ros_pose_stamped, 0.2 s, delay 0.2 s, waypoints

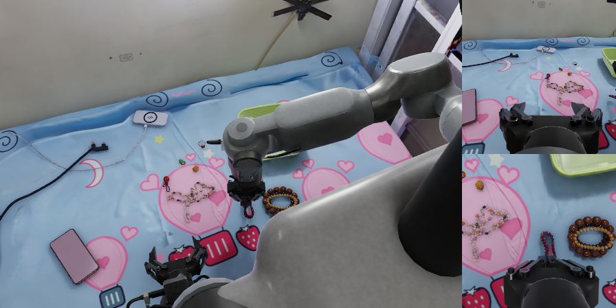R 357 11 49, -1 0 -100, -36 -93 1, 4. L 302 218 130, 81 -11 -57, -13 -99 1, 89. Camera -52 227 1041, 49 -21 -85, -39 -92 0
right_pose: {position: {x: 0.3567, y: 0.0105, z: 0.0493}, orientation: {x: 0.983, y: -0.181, z: -0.005, w: 0.003}}
right_gripper: {position: 0.0037}
left_pose: {position: {x: 0.3025, y: 0.2178, z: 0.1300}, orientation: {x: 0.885, y: -0.054, z: 0.462, w: 0.036}}
left_gripper: {position: 0.0894}

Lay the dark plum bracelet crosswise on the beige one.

right_pose: {position: {x: 0.3452, y: -0.0698, z: 0.0787}, orientation: {x: 0.975, y: -0.222, z: -0.002, w: -0.002}}
right_gripper: {position: 0.0000}
